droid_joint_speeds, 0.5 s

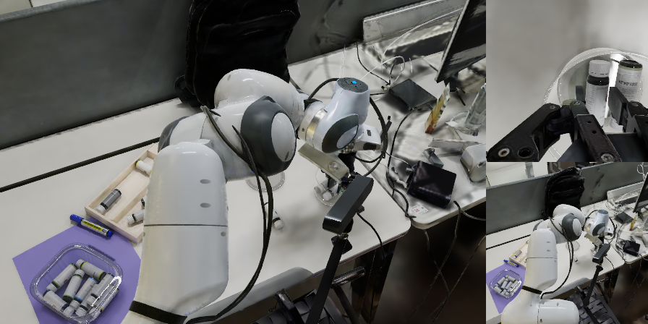R joints -27 59 -33 -86 35 132 3, 398 -567 40, -7 -1 -100, 97 24 -7, 27. Camera -171 6 1002, 59 -30 -75, -44 -90 0

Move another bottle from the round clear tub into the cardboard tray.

[0.00, 0.01, 0.01, -0.01, 0.01, 0.02, 0.01, 0.74]
